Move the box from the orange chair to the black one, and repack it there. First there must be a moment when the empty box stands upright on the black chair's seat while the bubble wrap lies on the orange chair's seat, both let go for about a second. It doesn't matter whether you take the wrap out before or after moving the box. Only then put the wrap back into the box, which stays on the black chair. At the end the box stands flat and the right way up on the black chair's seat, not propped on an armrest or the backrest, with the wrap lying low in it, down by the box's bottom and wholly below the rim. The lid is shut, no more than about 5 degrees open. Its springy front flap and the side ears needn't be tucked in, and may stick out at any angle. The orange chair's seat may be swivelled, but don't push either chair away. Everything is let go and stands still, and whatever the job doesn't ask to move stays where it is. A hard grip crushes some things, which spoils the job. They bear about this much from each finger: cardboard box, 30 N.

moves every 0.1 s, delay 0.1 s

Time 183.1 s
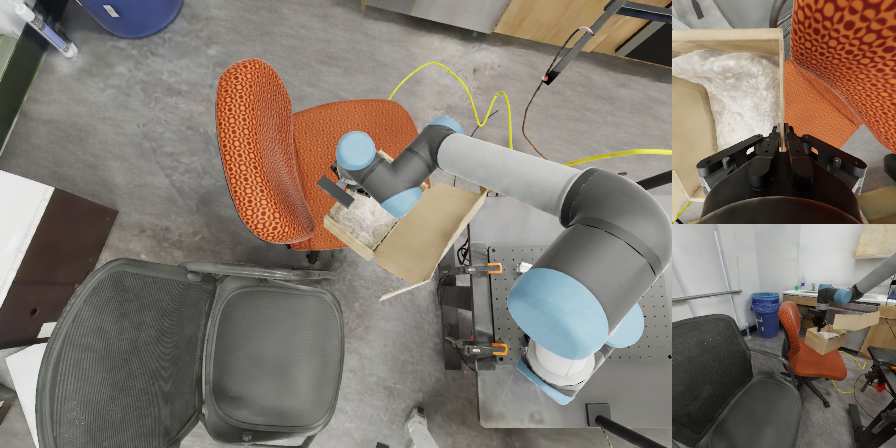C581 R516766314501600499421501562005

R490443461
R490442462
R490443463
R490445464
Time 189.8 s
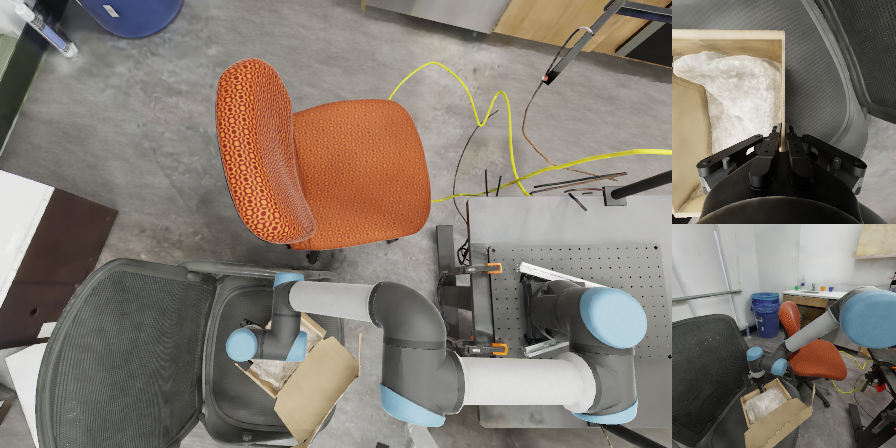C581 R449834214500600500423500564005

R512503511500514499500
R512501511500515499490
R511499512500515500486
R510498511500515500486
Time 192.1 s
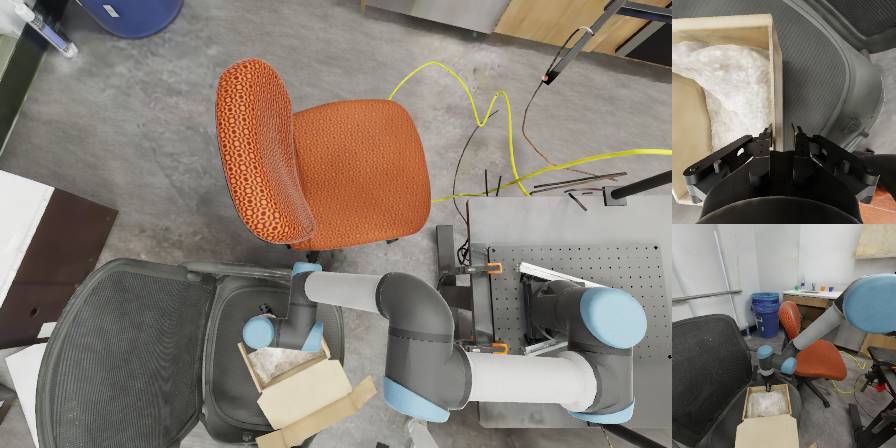C581 R458833221500600500457500590027

R510458494507500503506
R519459488512500506519
R524463484515500509513
R524470483515500509521
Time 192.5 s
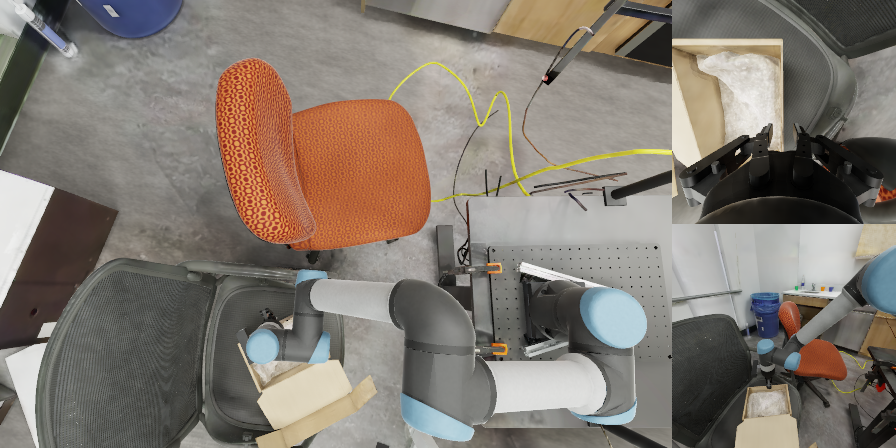C581 R462818220495599509457489590039

R520474485514500508509
R511486491508499504508
R506494494504499502500
R501500498
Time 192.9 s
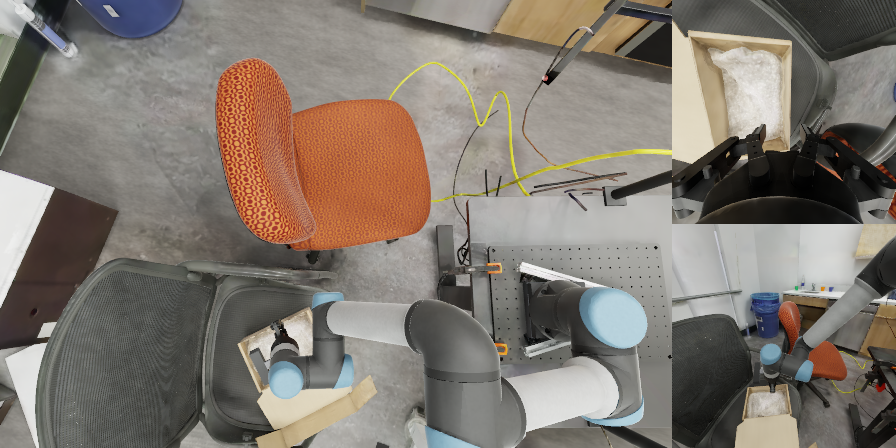C581 R468810216486596524459473587054

R501501498
R501501498
R501501498
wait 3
R499506497
R497511495
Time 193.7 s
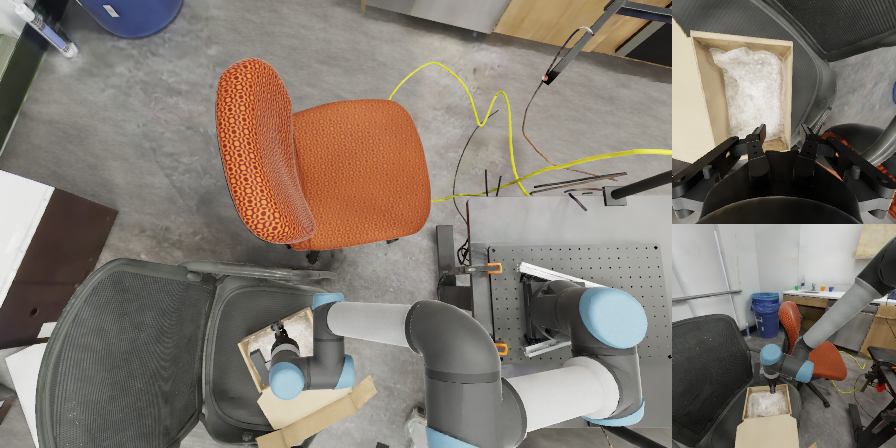C581 R468810215486596524459472587054

R495516494501500501500
R496515495
R496516495502500501500
R496516494
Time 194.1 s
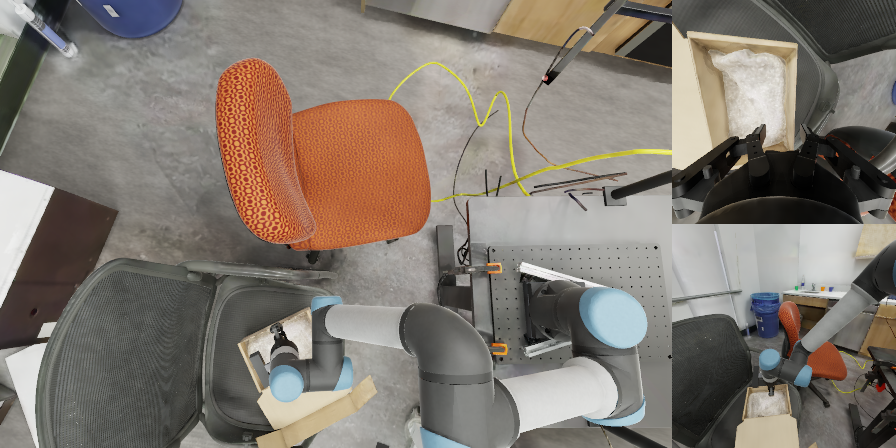C581 R467814213485596525459471586054

R496518494502500501500
R496518494
R496518494502501501500
R495518494
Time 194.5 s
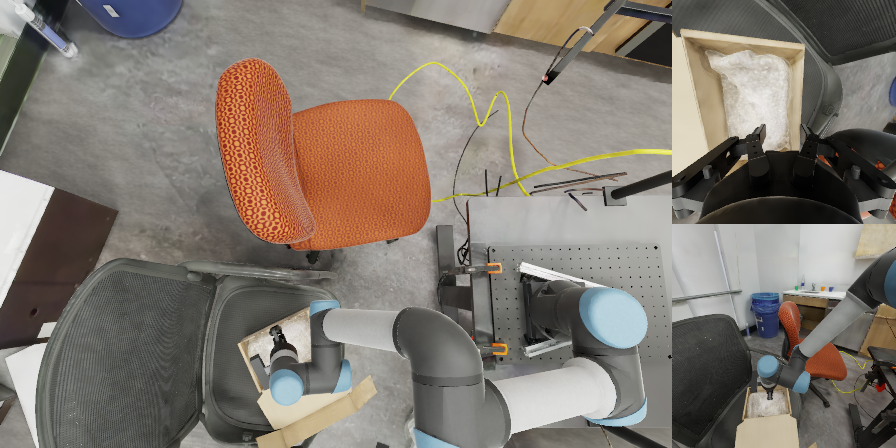C581 R465819211484595527459469586054

R497515495502500501500
R497516496
R498517497
R497520498
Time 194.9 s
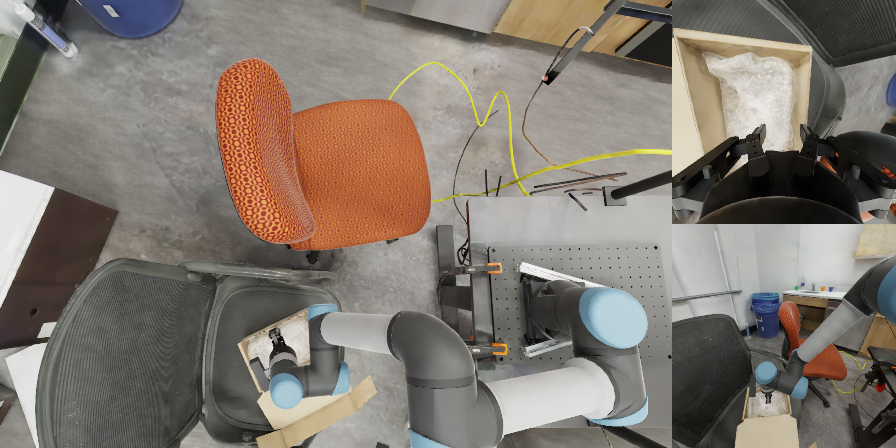C581 R464824210482594528460467585054

R498520498
R497520498501501500500
R498520497
R498516498
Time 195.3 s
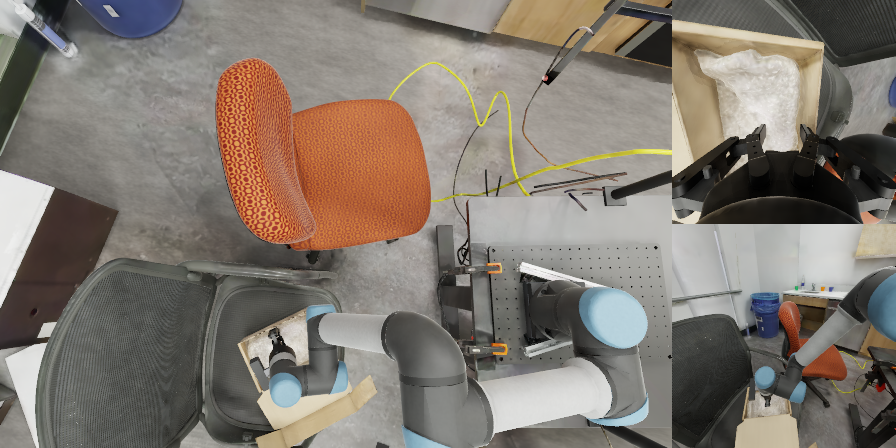C581 R463830209482594529460466585054

R499516499
R499517500
R499518501
R499514501
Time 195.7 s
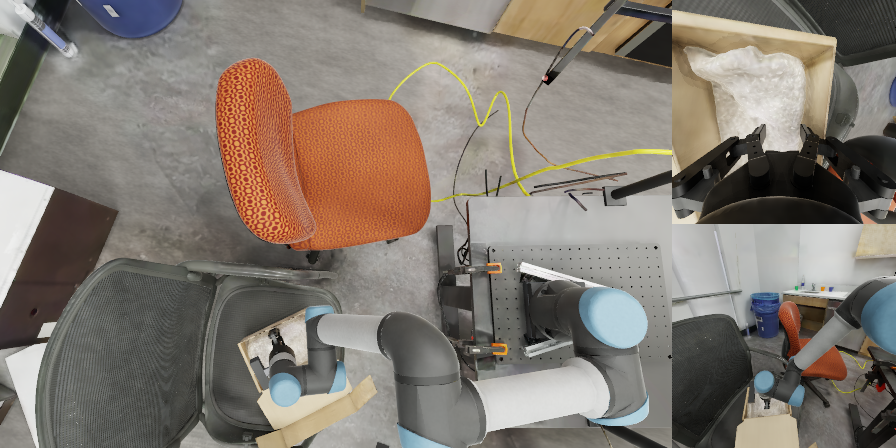C581 R462835209482594529461466585054

R499510501
R500507501
R501506501
R501504501500500500460
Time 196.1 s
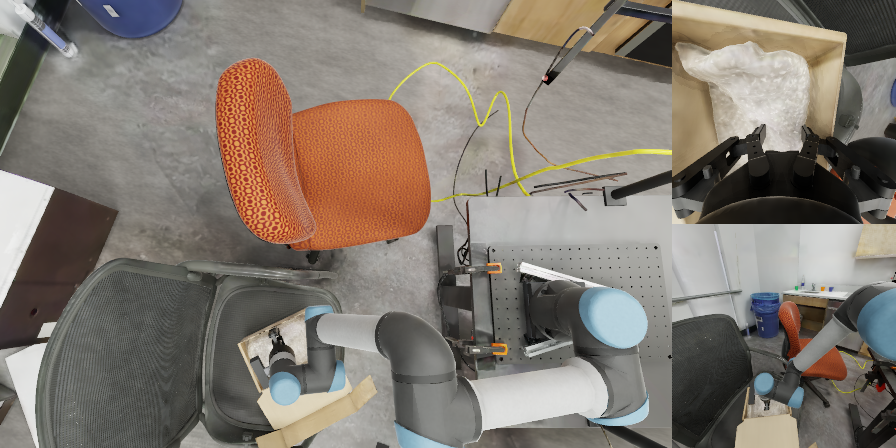C581 R462837209482594529461466585054

R501504501500500500460
R501504501500500500460
R501503501500500500461
R501502501500500500461
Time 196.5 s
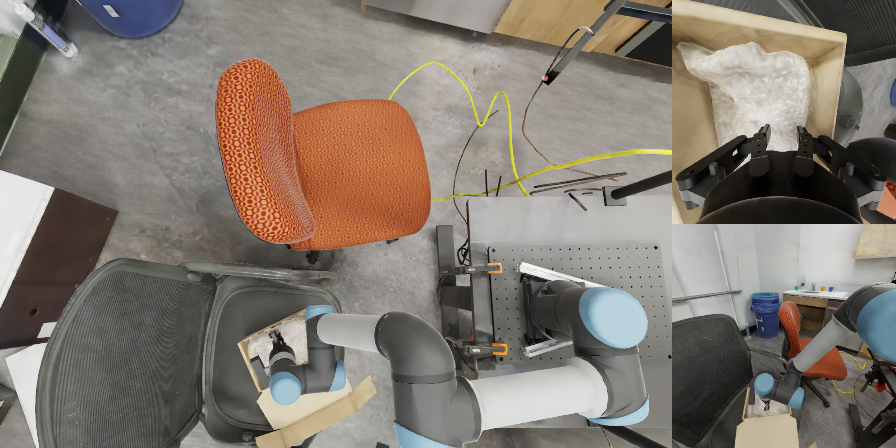C581 R462837209482594529461466585039

R501502501500500500461
R501502501
R501502501
R501502501
R501502501
R502490500
R503479499
R504465498
